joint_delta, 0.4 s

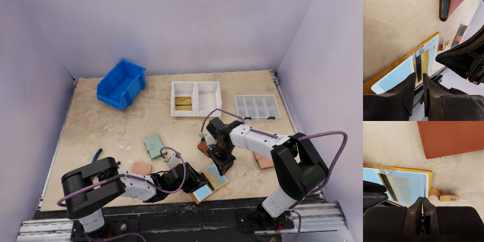R joints 29 96 54 -49 -9 -1, 186 -168 25, -10 13 -99, 50 -85 -17, 0. L joints -67 103 35 30 -7 -94, 152 -91 23, 41 -67 -62, 32 -53 78, 13. Camera -90 3 864, 54 -2 -84, -5 -100 -1

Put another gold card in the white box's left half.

R501504492515501500500 L503516518501503504501
